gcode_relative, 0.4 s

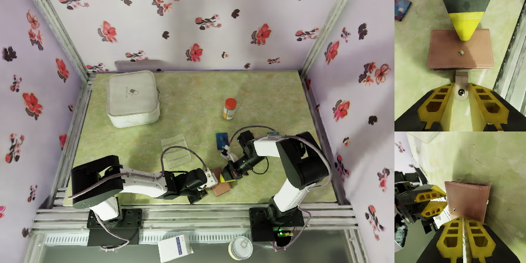R 146 -113 29, -33 69 -64, 25 -59 -77, 0. L 114 -29 20, 23 -51 -83, -91 -41 0, 20. Camera -170 0 972, 50 -1 -87, -1 -100 0

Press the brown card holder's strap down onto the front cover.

T1 G91 G1 X0.3 Y-0.2 Z0.1 A0.1 B0.3 C0.0 S0.0
T2 G91 G1 X3.6 Y-7.1 Z3.1 A0.0 B0.0 C0.0 S18.0
